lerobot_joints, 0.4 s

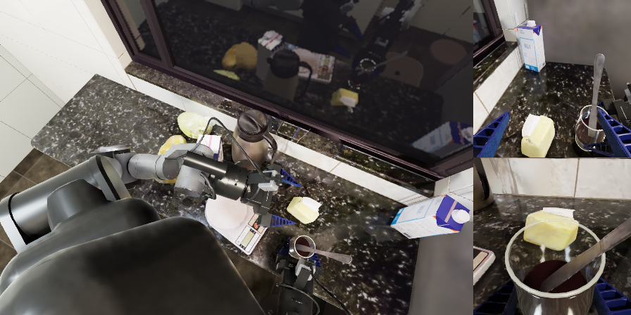R joints 8 -44 33 -117 -10 9 -75, 350 -104 53, 75 56 -34, 60 -80 0, 72. L joints -7 37 -22 -141 37 44 91, 362 1 232, 61 -74 -28, -77 -63 -1, 102. Camera 156 -17 837, 24 33 -91, 81 -59 0
{"right_j1.pos": 8.5, "right_j2.pos": -43.5, "right_j3.pos": 32.8, "right_j4.pos": -117.2, "right_j5.pos": -9.5, "right_j6.pos": 9.4, "right_j7.pos": -75.3, "right_grip.pos": 69, "left_j1.pos": -6.7, "left_j2.pos": 37.1, "left_j3.pos": -21.9, "left_j4.pos": -140.6, "left_j5.pos": 36.8, "left_j6.pos": 44.1, "left_j7.pos": 91.2, "left_grip.pos": 99}

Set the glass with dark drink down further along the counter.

{"right_j1.pos": 8.5, "right_j2.pos": -43.5, "right_j3.pos": 32.8, "right_j4.pos": -117.2, "right_j5.pos": -9.4, "right_j6.pos": 9.4, "right_j7.pos": -75.3, "right_grip.pos": 84, "left_j1.pos": -6.7, "left_j2.pos": 37.1, "left_j3.pos": -21.9, "left_j4.pos": -140.6, "left_j5.pos": 36.8, "left_j6.pos": 44.1, "left_j7.pos": 91.2, "left_grip.pos": 100}
